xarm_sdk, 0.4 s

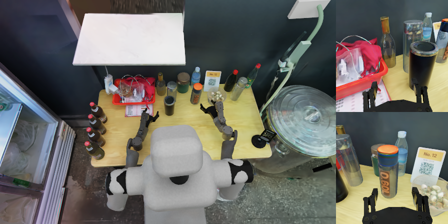R 520 -259 154, 94 28 -20, 29 -96 1, 72. L 500 106 134, 92 -37 -16, -37 -93 0, 72. Camera -133 44 1348, 45 -3 -89, -8 -100 0
right.set_servo_cartesian([520.0, -259.1, 153.8, 175.9, -78.2, 20.7])
right.set_gripper_position(850)
left.set_servo_cartesian([500.3, 106.3, 133.6, -178.5, -80.5, -23.4])
left.set_gripper_position(850)

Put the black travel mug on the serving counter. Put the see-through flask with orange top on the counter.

right.set_servo_cartesian([532.3, -244.7, 130.4, 177.7, -82.6, 18.6])
left.set_servo_cartesian([484.1, 55.0, 111.0, -180.3, -86.3, -23.4])
